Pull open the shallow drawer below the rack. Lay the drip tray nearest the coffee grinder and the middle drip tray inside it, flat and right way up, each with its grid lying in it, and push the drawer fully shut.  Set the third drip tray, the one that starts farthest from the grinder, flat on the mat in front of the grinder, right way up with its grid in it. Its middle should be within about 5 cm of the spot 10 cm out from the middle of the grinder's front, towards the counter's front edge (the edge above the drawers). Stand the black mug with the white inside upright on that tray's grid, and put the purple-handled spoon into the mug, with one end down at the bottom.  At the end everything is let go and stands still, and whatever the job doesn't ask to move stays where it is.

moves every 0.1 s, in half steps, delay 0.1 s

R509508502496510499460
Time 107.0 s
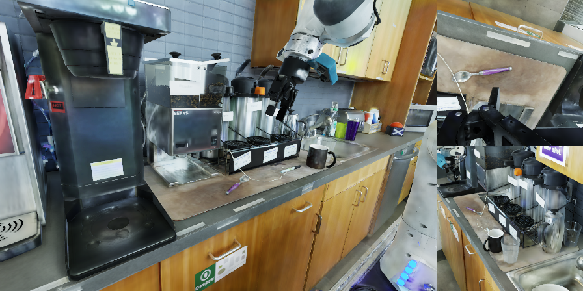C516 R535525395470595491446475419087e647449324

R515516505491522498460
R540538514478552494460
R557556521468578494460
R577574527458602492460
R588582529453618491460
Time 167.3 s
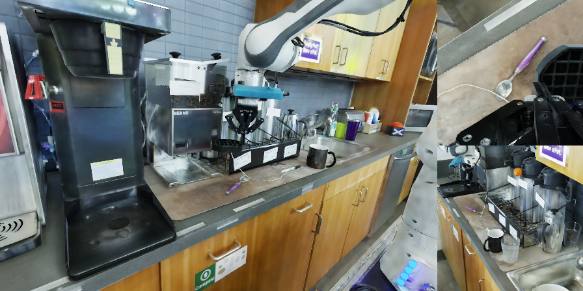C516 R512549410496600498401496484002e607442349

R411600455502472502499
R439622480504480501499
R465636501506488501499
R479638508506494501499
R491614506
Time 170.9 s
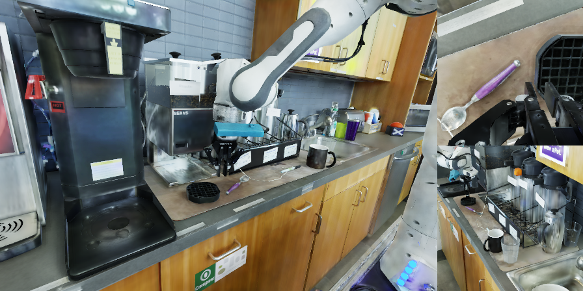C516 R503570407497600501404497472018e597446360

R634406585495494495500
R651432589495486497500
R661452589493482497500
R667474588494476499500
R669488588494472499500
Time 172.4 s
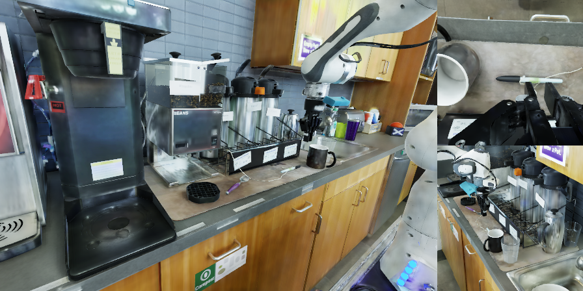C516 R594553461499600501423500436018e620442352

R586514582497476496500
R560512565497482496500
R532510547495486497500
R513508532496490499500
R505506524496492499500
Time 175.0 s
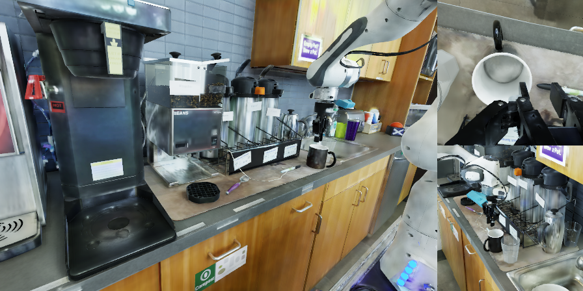C516 R609557473500600498432499427031e618444365

R500586510
R500574512
R500560512
R500540512
R500526512506500501500
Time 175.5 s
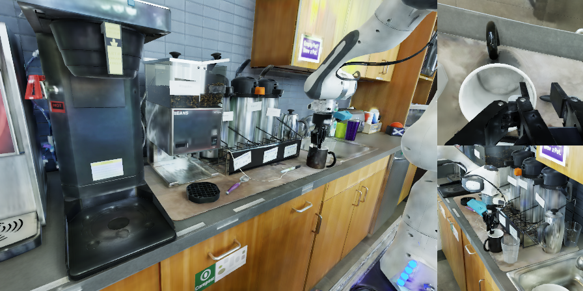C516 R609568473500600497432498427031e616445370

R500516512506500501500
R500514512506500501500
R502514510
R502514510
R502512508
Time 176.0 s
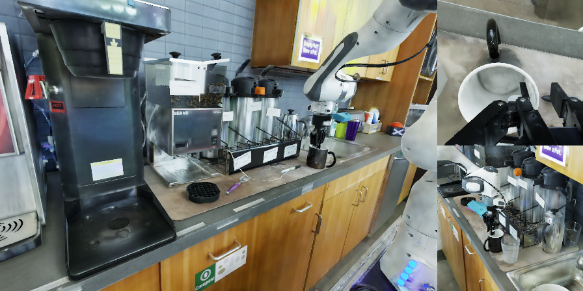C516 R609570474500600499432499427031e616445371

R501510506
R501506504
hold
hold
hold
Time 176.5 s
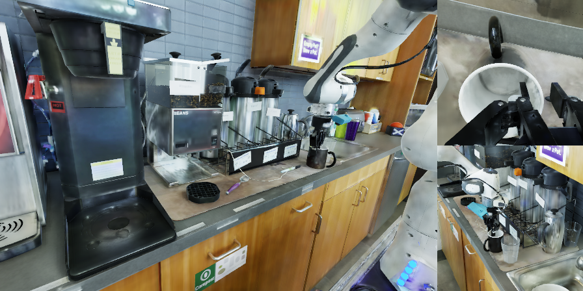C516 R609571474500600500432500427031e616446372

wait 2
R500498500500500500470
R498496500500500500470
R498496500500500500472
R498496500500500500482
R498484498500500500492
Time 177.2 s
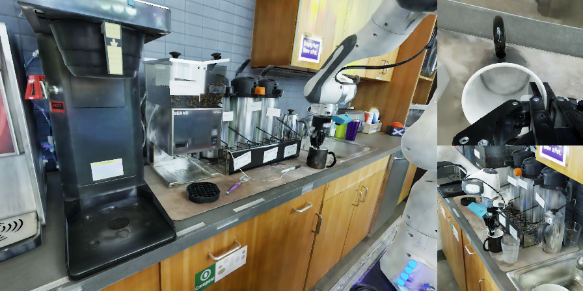C516 R609571475500600500432500427007e616445372

R497470496498500500493
R499444494498500500493
R500420492498500500493
R502412491
R505416493
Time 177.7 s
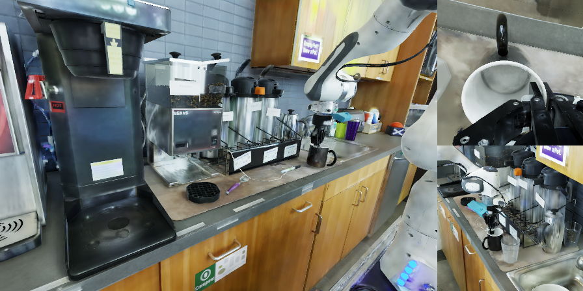C516 R609566475499600500432499427007e616445370

R507438493
R507460493
R507474493
R505480495
R505480495
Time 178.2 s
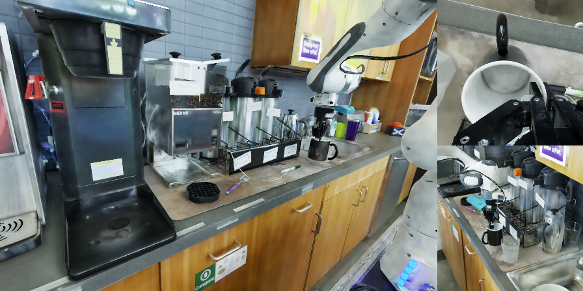C516 R609561474498600501432499427007e618444366

R505480495
R507480496
R506484501
R506488501
R502496502
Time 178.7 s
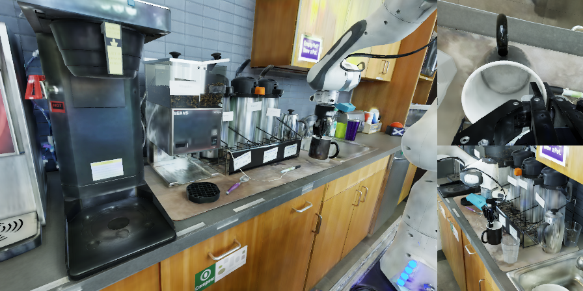C516 R609558473499600499432499426007e618444365

hold
R498504500
R498504500
R500504500
R500504500
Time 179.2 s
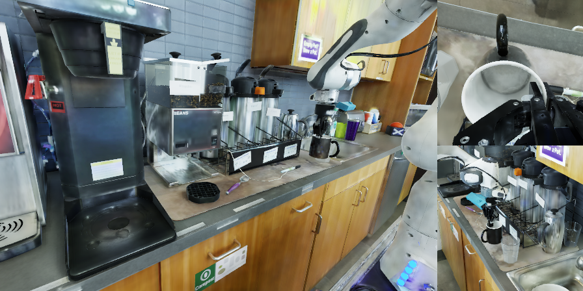C516 R609558473500600499432499427007e618443364

R502504500
R500504500
R500504500
R500504500
R485498489
R471492477
R432478447
R398462419
R368450394502502500493
R355442381
R350450376504508501493
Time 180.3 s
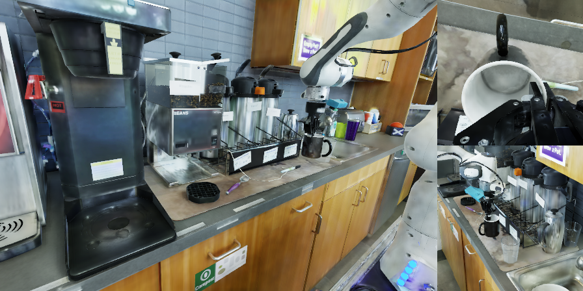C516 R594555465501600498431499427007e617442359

R352460375504514501493
R349474380504520501493
R345484383502524502493
R338492388500530502493
R332498389499532504493
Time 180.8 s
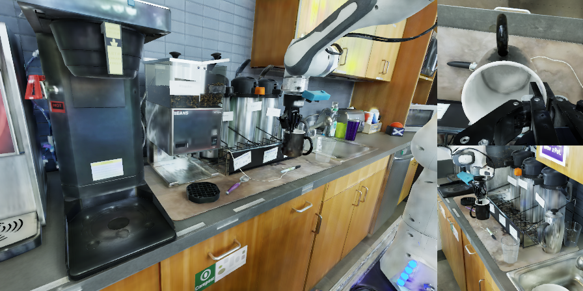C516 R561548443502600501424502436007e618441347

R331500394499534504493
R328500397497534505493
R323500404497534505493
R318502409497534505493
R312504412495534505493
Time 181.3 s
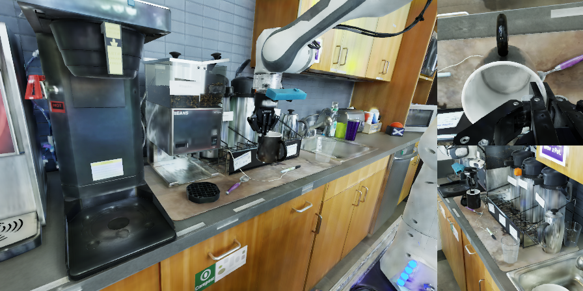C516 R530548422502600502412503452007e612442346

R310506412495534505493
R309508415495534505493
R309510417495534503493
R324518426494532501493
R335528434494528501493
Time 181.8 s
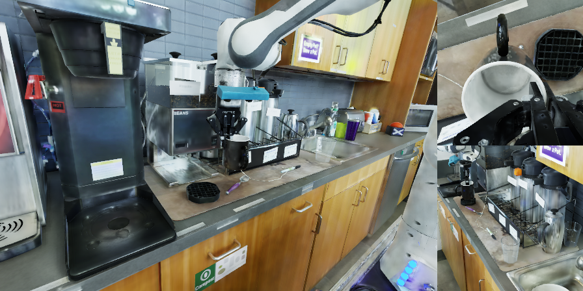C516 R498548404500600502404500472007e601444354

R372550455494520499493
R401568473494514499493
R432574489496508499493
R449572500496504501493
R462556504
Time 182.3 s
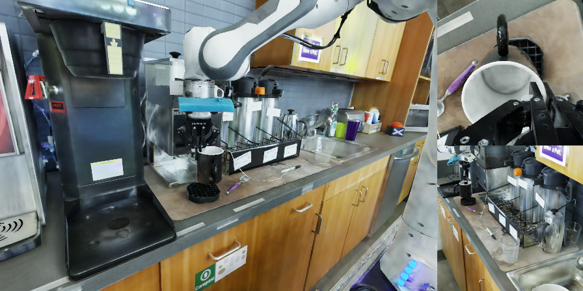C516 R482559398502600501402502480007e588449363

R470542502
R476528501
R480522500
R482514500
R484508499
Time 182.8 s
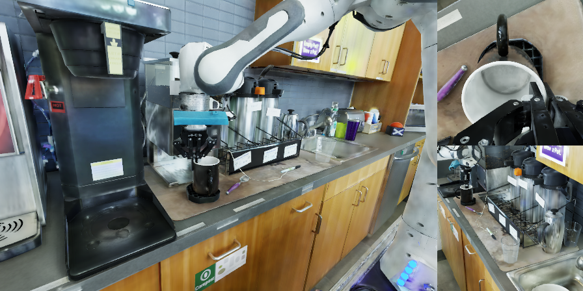C516 R480566398502600500402502481007e585452367

R484504499
R486502501
R486502501
R486502501
R487502498
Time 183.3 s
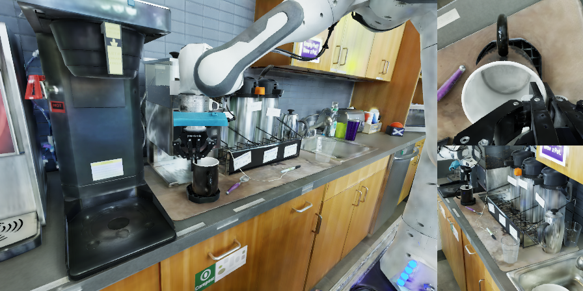C516 R480566398501600500402501481007e584452367

R491504498
R494502499
hold
hold
hold
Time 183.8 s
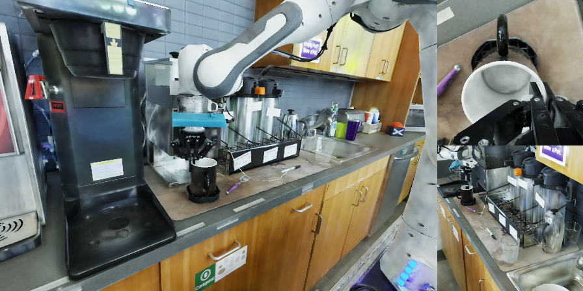C516 R478566398500600500402500481007e584452367

hold
hold
hold
R502500498500500500519
R502500498500500500519
R502480498500500500519
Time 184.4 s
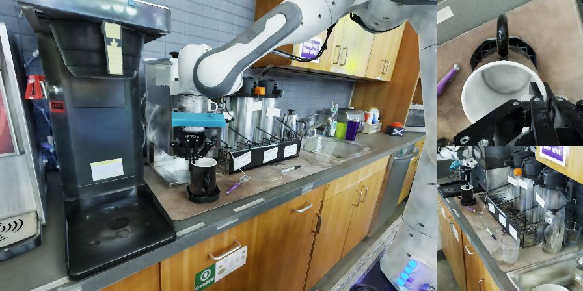C516 R478566398500600500402500481010e584452367

R504462497500500498516
R516440497498500498507
R531422494
R571430489497494496500
R606444490497490495500
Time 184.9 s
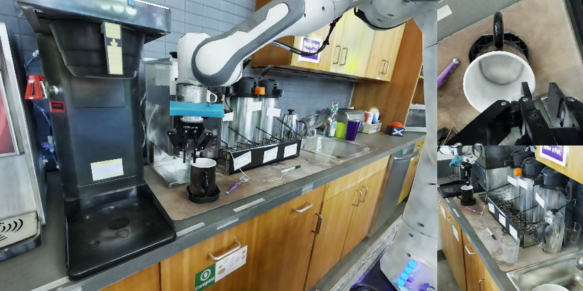C516 R477558399498600501402498481026e586451365

R635466493499480494500
R652484495501474494500
R651504498502444491500
R641518500506420489500
R619532502507396486500
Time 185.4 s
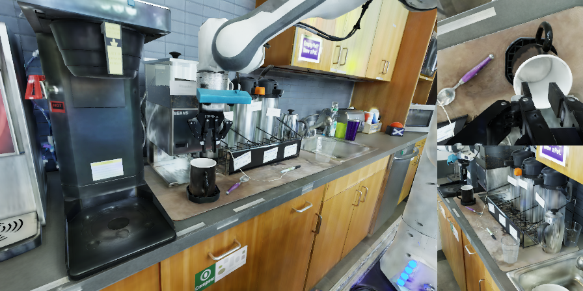C516 R493551399500600501407501464026e597445356

R597540507509382486500
R576546513512374487500
R561548520514370487500
R551550522514370487500
R545550521514368487500
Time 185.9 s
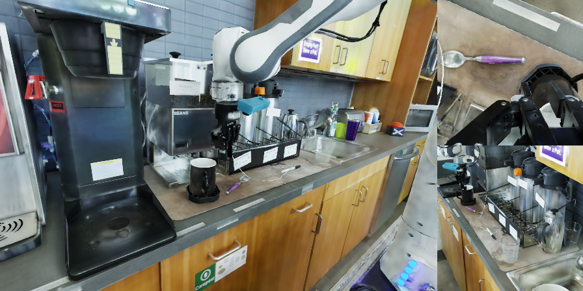C516 R506557401504600509463510408026e603443352

R541550520514368487500
R539550521516366487500
R539548519516366487500
R538546517516368487500
R536542515514382489500
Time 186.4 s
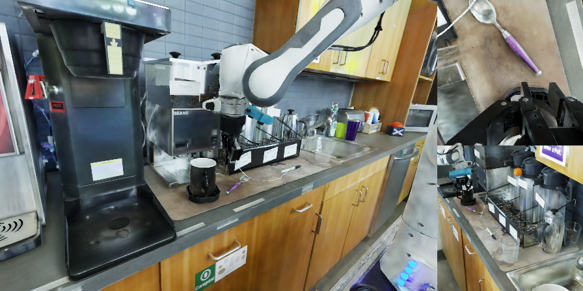C516 R509566406500598518543516411026e603443352

R535536511512394489500
R532526508509420492500
R527518503507440494500
R524510499507462496500
R522506498506476499500
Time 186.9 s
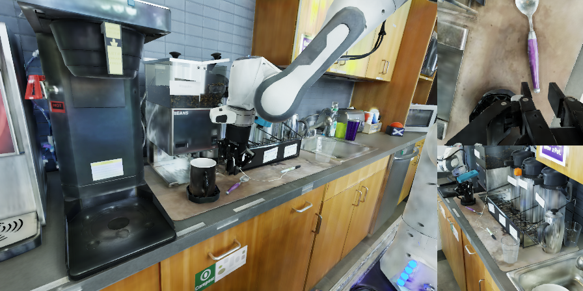C516 R511570408495598521578516440026e603443352

R522504496506486499500
R522504496504490499500
R520504496504492499500
R520504496504494499500
R518504496
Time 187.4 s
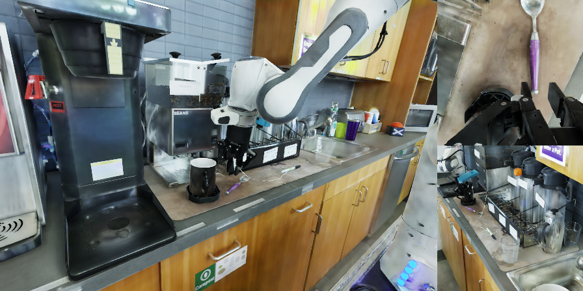C516 R512571408494597522582517446026e604443352

R514502497
R508500500
hold
hold
hold
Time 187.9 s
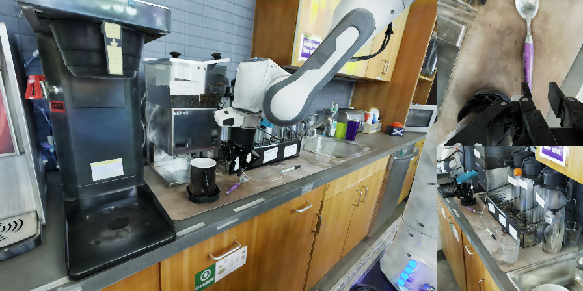C516 R514571407494597523583518447026e605443351

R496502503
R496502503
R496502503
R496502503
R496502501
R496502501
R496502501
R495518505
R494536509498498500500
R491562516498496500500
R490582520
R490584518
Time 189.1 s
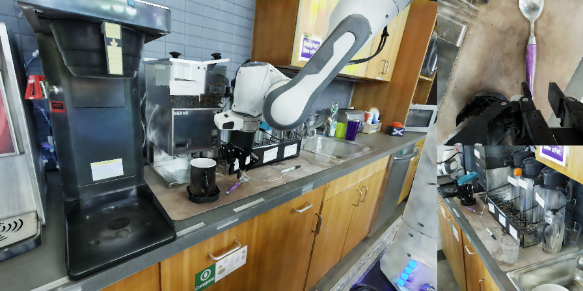C516 R513576409493597523585518450026e602443354

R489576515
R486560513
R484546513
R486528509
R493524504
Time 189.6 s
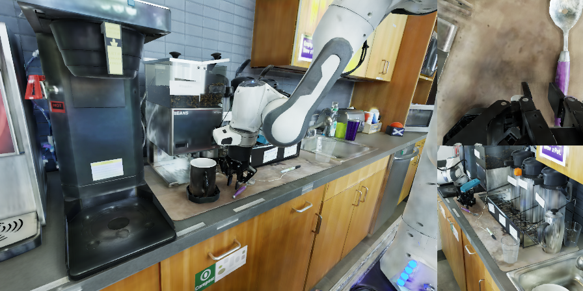C516 R512586411493597523585518450026e596446361

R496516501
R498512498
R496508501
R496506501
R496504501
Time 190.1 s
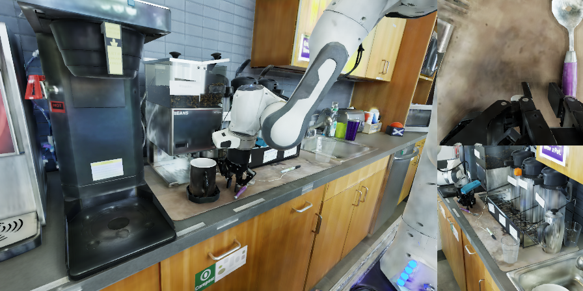C516 R512588411494597522584517449026e595447363

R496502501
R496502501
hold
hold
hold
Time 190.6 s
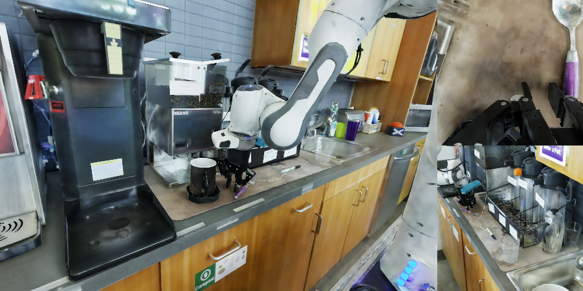C516 R512588411493597522584517448026e594447363

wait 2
R501488496
R503472493
R505454485500498498500
R511436475
R530438457502496489500
R548444443503496485500
R553458440503496483500
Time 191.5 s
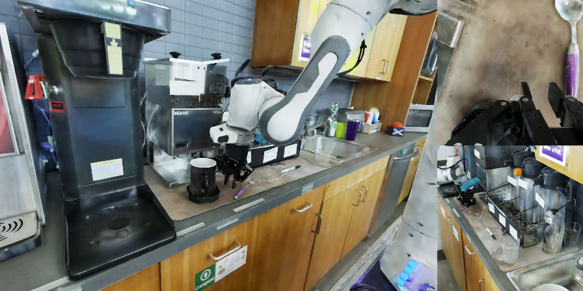C516 R510583410494597523584517449026e596446360

R555470442503498485500
R547494460502500489500
R540514477500502492500
R535528491501502494500
R528536498
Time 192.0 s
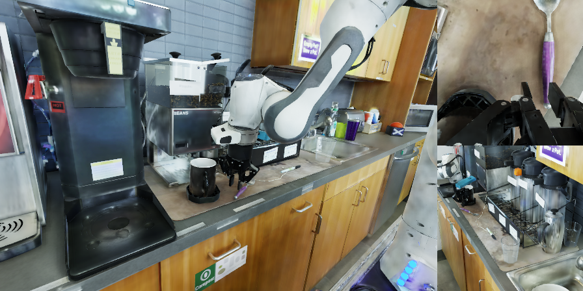C516 R514582404499597524586513451026e599444356

R521536504
R515534505
R513522503
R509510502
R507502503
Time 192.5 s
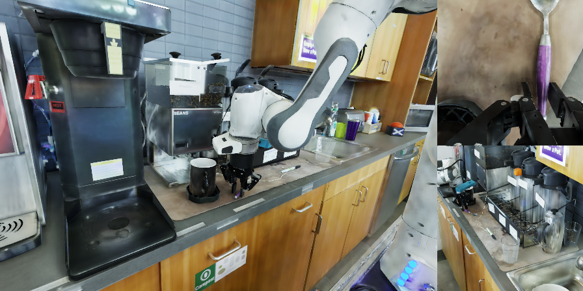C516 R516588404501597524586512451026e596446359

R506502501
R506502501
R508502500
R508502500
R508502500
R508502500
R508502500
R508502500
R508502500
R508502500
R508502500498500502474
R508502500498500502474
R510498500498500500476
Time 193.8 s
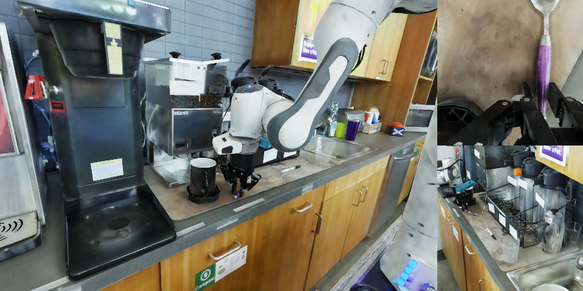C516 R516588404500597524586512450014e596446359

R510496498500500500486
R511480496500500500487
R511464494500500500487
R512434489500500500487
R514402487
R517400484
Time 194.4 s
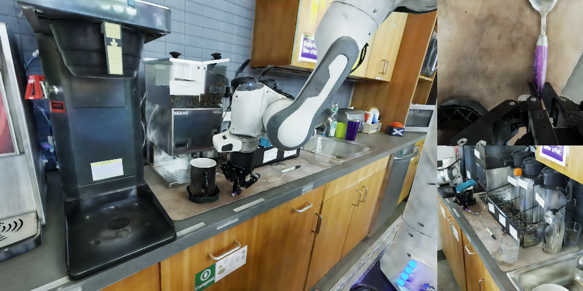C516 R515586405499597524585513450013e597445358

R522406479
R523434475499498494490
R525460474499498494490
R523476475497498495490
R521484475497498495490
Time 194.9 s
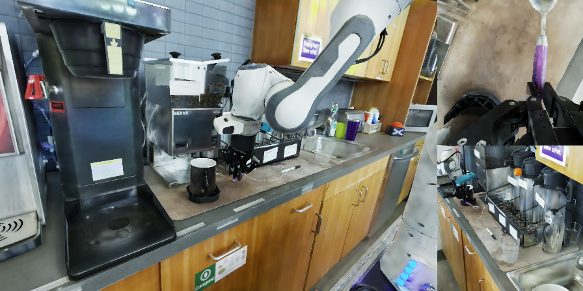C516 R516574405498597525585515450013e604443351

R520486478497498495490
R518484478497498495490
R514484481
R511486485
R507490493
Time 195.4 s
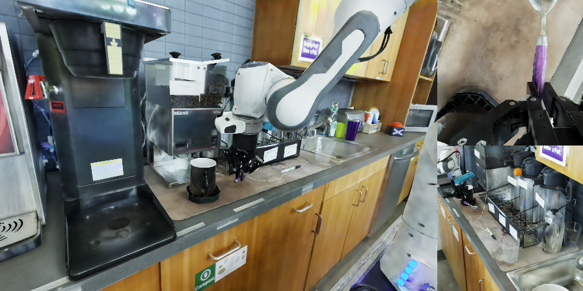C516 R517573403500597524586512450013e606442350

R504496497
hold
R498504502
R496506503
R496504503
R496504503
R496504503
R496504503
R496504503
R496504503
R496504503
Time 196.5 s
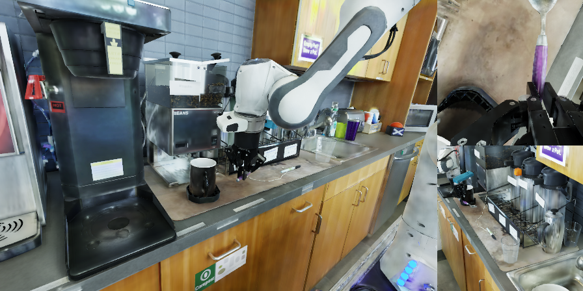C516 R519572402500597524586512450013e607442348

R495502503
R495500505
R495498505
R495498505
R495498505
R496500503
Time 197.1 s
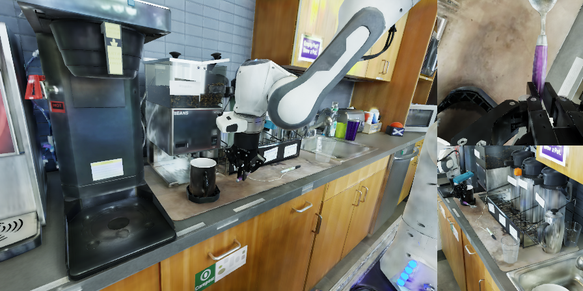C516 R518573402500597524586512450013e607442349

hold
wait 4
R489484498496502503490
R480470494491506506490
R454432487479518515490
R434396479468526521490
